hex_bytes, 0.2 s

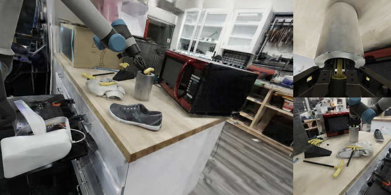R 24 167 795, 65 74 -17, 25 0 97, 19. Camera 325, 7 37 93, 98 -19 0

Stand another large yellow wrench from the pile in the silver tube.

7B67FC67A8017F57F8B28
